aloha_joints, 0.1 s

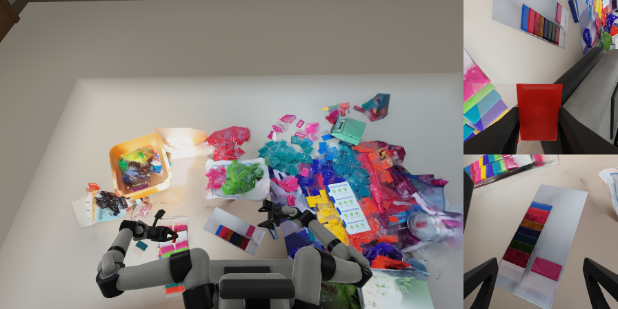R joints -10 55 -34 -109 20 10 -54, 387 -74 172, 0 83 -56, 98 -11 -15, 78. L joints -7 88 -27 -98 68 40 -63, 297 338 184, 5 -80 -60, -22 -60 77, 32. Camera -89 49 1465, 55 1 -83, 0 -100 -2
[-0.115, 1.540, -0.479, -1.703, 1.190, 0.702, -1.104, 0.36, -0.174, 0.961, -0.592, -1.902, 0.342, 0.173, -0.949, 0.86]

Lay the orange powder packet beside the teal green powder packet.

[-0.103, 1.586, -0.480, -1.692, 1.117, 0.662, -1.083, 0.31, -0.203, 1.031, -0.590, -1.922, 0.348, 0.257, -0.921, 0.87]
